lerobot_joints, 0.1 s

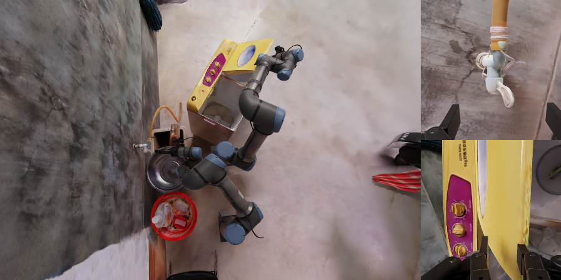R joints -211 -113 -85 -70 132 1, -297 -823 1028, 56 -36 -75, -63 41 -66, 30. L joints -145 -150 -98 49 131 60, 464 -324 839, 95 -20 -24, -29 -24 -93, 88. Camera 116 -1 2259, -2 -25 -97, -100 10 0
{"right_j1.pos": -211.4, "right_j2.pos": -113.4, "right_j3.pos": -84.9, "right_j4.pos": -70.2, "right_j5.pos": 131.8, "right_j6.pos": 1.3, "right_grip.pos": 34, "left_j1.pos": -144.7, "left_j2.pos": -149.6, "left_j3.pos": -97.9, "left_j4.pos": 49.1, "left_j5.pos": 131.1, "left_j6.pos": 59.6, "left_grip.pos": 100}

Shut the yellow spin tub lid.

{"right_j1.pos": -212.8, "right_j2.pos": -114.5, "right_j3.pos": -86.3, "right_j4.pos": -69.0, "right_j5.pos": 133.6, "right_j6.pos": -0.7, "right_grip.pos": 34, "left_j1.pos": -144.7, "left_j2.pos": -149.6, "left_j3.pos": -97.9, "left_j4.pos": 49.1, "left_j5.pos": 131.1, "left_j6.pos": 59.6, "left_grip.pos": 100}
